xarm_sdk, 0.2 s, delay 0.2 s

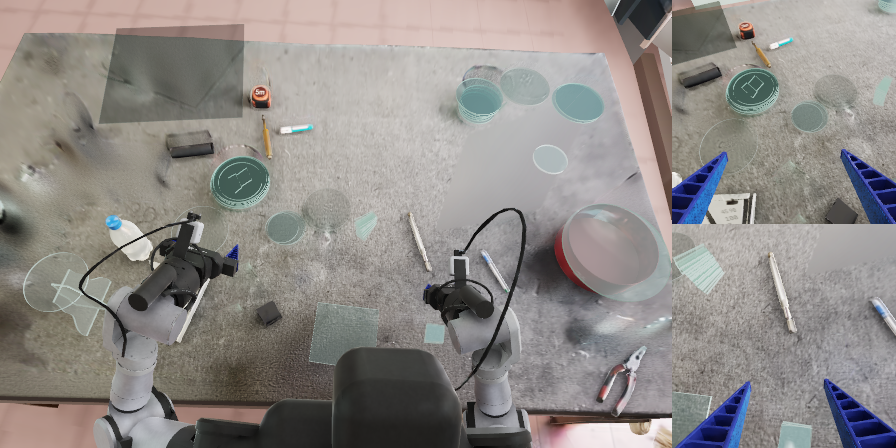R 399 -223 164, 62 7 -78, 5 -100 -5, 66. L 439 327 308, 80 -19 -57, -25 -97 -3, 103. Camera 31 58 1263, 44 -1 -90, 3 -100 2
right.set_servo_cartesian([399.1, -223.0, 164.0, -176.5, -38.6, 0.6])
right.set_gripper_position(546)
left.set_servo_cartesian([438.7, 326.9, 307.9, -177.4, -55.2, -16.9])
left.set_gripper_position(850)

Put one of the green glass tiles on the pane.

right.set_servo_cartesian([331.2, -227.9, 91.0, -179.4, -8.9, -5.2])
right.set_gripper_position(540)
